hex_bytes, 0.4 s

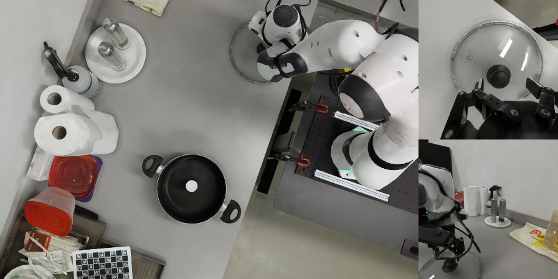R 211 1421 386, 1 100 0, 20 -1 -98, 83. Camera 1487, 0 100 4, 100 0 0

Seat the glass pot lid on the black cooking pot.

7FF8047FC8008008000D7
